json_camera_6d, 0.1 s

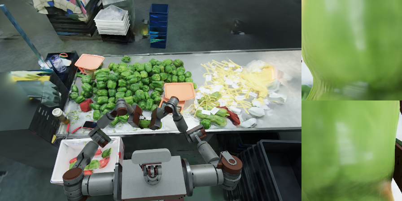R -15 183 1262, -45 44 78, 16 -82 56, 56. L -63 178 1270, 46 56 69, -16 81 -56, 83. Camera 1368, -3 -57 -82
{"right": {"position": [-0.015, 0.183, 1.262], "rotation": [-0.878, -0.375, -0.299, 0.159, -0.816, 0.555], "gripper": 0.056}, "left": {"position": [-0.063, 0.178, 1.270], "rotation": [0.875, -0.144, -0.463, -0.161, 0.815, -0.557], "gripper": 0.083}}

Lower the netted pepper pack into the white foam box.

{"right": {"position": [-0.015, 0.183, 1.262], "rotation": [-0.877, -0.374, -0.300, 0.159, -0.816, 0.555], "gripper": 0.015}, "left": {"position": [-0.063, 0.178, 1.270], "rotation": [0.874, -0.142, -0.464, -0.162, 0.816, -0.555], "gripper": 0.081}}
